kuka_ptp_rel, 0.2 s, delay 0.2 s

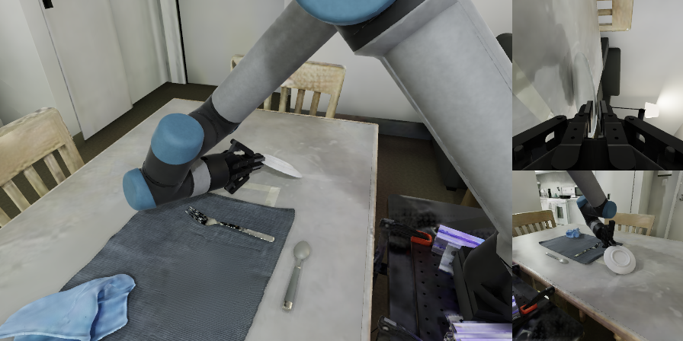R joints -190 -46 94 -77 -156 64, 494 -180 79, -51 -83 -20, -11 -16 98, 10. Camera 298 462 507, 24 -79 -56, -96 -29 0

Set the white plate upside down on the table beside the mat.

PTP_REL {A1 -0.35, A2 -1.16, A3 2.13, A4 -8.07, A5 2.29, A6 -6.53}
GRIP(16.7)
